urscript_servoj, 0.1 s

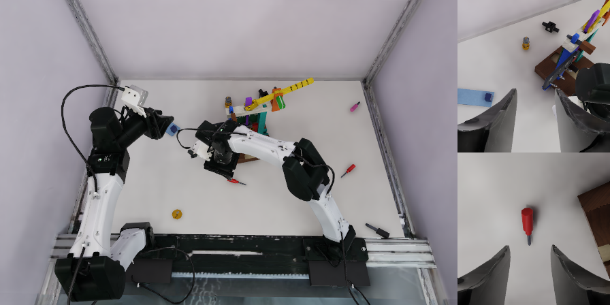R joints 54 128 107 -63 -2 -19, 255 39 69, 4 12 -99, 96 -27 1, 42. L joints 4 54 50 -7 37 1, 317 229 320, 82 -55 -14, -54 -83 12, 37. Camera -185 27 990, 49 1 -87, 1 -100 -1
servoj([0.9391, 2.2312, 1.8691, -1.0976, -0.0374, -0.3403]) # right
rq_move(133) # right
servoj([0.0632, 0.9442, 0.8731, -0.1298, 0.6537, 0.0092]) # left
rq_move(145) # left

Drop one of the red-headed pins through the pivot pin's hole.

servoj([0.9392, 2.2270, 1.8602, -1.1102, -0.0395, -0.3431]) # right
